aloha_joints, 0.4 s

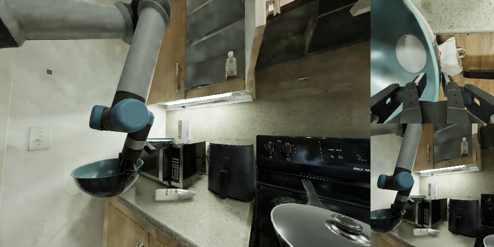R joints -199 -31 133 -186 -64 -12, 415 113 168, 4 44 -90, -14 -88 -44, 27. Camera 72 -346 370, 90 44 6, 44 -90 1
[-3.472, -0.535, 2.319, -3.244, -1.125, -0.201, 0.31]

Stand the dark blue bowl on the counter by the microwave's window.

[-3.401, -0.451, 2.059, -3.093, -1.113, -0.123, 0.00]
